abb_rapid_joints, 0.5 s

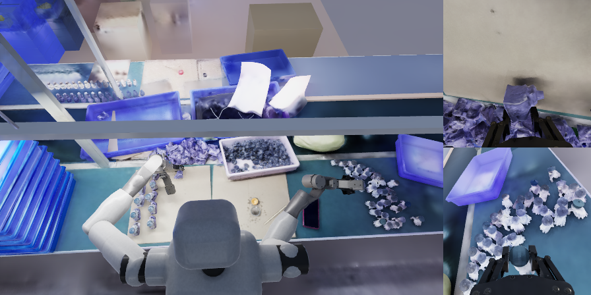R joints 16 1 38 -98 26 16 -63, 333 -666 155, 5 -92 -39, -92 10 -37, 28. L joints -48 46 57 -88 54 -44 -54, 513 182 37, 33 -24 -91, -2 96 -26, 30. Camera -93 -19 1209, 53 -3 -85, -4 -100 0
T_ROB_R: MoveAbsJ [15.8,0.7,37.8,-97.7,26.0,15.9,-62.9], vmax, fine, tool0;
T_ROB_R: g_MoveTo 27.5;
T_ROB_L: MoveAbsJ [-48.3,46.3,57.5,-88.1,54.4,-44.5,-53.5], vmax, fine, tool0;
T_ROB_L: g_MoveTo 30.0;

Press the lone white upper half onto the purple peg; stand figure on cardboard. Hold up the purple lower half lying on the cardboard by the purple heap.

T_ROB_R: g_MoveTo 0.0;
T_ROB_L: MoveAbsJ [-48.5,48.9,56.5,-93.5,50.1,-43.0,-57.9], vmax, fine, tool0;
T_ROB_L: g_MoveTo 0.0;
